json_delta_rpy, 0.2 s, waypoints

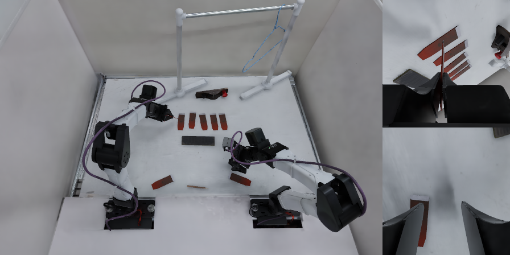R 185 -141 58, 15 62 -77, 96 -27 -2, 55. L 414 151 92, 41 -29 -86, 81 -32 49, 2. Camera -162 53 978, 50 -1 -87, -1 -100 0

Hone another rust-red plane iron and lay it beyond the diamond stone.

{"right": {"position": {"x": -29.2, "y": -14.6, "z": -9.0}, "rotation": {"roll": -5.1, "pitch": 1.4, "yaw": -4.6}, "grip": 0.64}, "left": {"position": {"x": 28.7, "y": 8.1, "z": 1.4}, "rotation": {"roll": 5.0, "pitch": 1.6, "yaw": 11.4}, "grip": 0.00}}
